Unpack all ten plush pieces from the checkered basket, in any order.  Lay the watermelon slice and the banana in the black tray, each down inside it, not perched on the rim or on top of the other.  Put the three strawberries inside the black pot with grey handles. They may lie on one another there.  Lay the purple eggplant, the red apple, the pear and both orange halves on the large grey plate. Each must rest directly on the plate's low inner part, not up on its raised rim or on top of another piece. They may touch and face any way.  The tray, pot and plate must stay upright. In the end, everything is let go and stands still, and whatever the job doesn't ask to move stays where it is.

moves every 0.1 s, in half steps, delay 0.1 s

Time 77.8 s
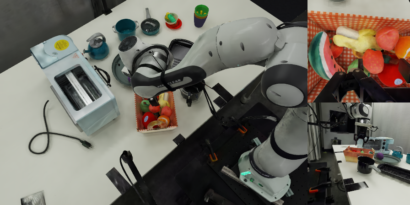C563 R503733367526596492515488402060e580610326

R471514497
R475514499
R478512500
R480512501
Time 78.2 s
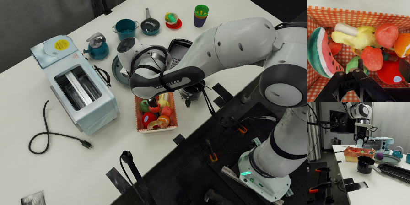C563 R501733366525596492515488402060e579610327

R482512500
R489508501
R494504501
hold
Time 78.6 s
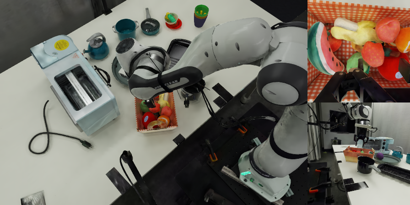C563 R499735366524597491514488402060e578611328

hold
R504498503
R504498503
R504498503
R504498503
R504498503
R504498503
R504498503
R504498503
R511526499501496502500
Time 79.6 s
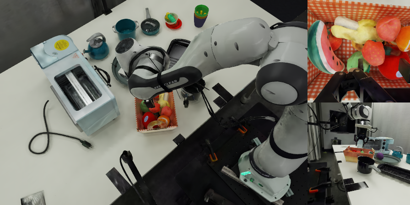C563 R499735366524597492514488402060e578611328

R517548498
R522566495502496504500
R521558496
R520554499
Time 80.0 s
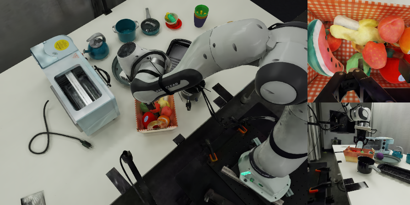C563 R500741365523597493516489402060e577612329

R518546500
R514542502
R514540502
R513536503
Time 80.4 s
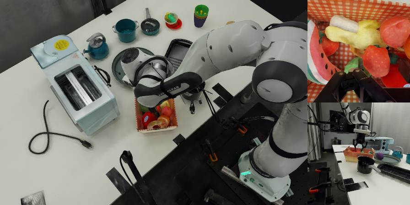C563 R501746365523597493517489402060e577613330

R513532503
R513530503
R512528501
R510528502
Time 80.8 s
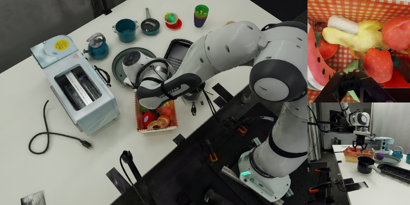C563 R502749365523597493517489402060e576614331

R510524502
R508518503
R508514503
R506510504
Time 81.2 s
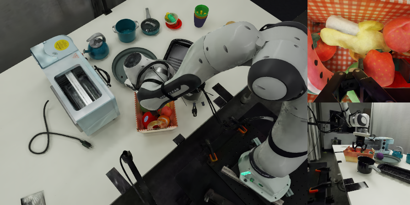C563 R503751365523597493517489402060e575614332

R506510504
R506510504
R505510502
R504506500
hold
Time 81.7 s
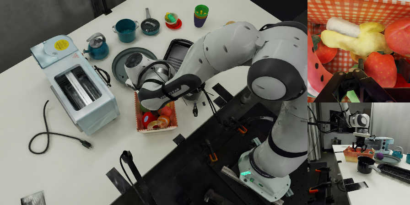C563 R503752365523597493516489402060e575614332

hold
hold
hold
hold
